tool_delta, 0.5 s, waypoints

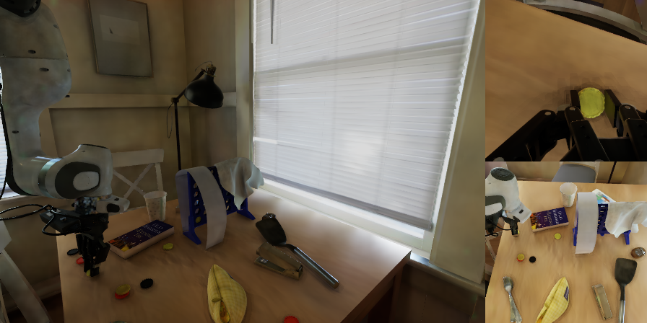R -427 444 592, -9 98 -15, -84 1 54, 31. Camera 461, 0 23 97, 100 1 0

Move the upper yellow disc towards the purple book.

R499501502500500500515
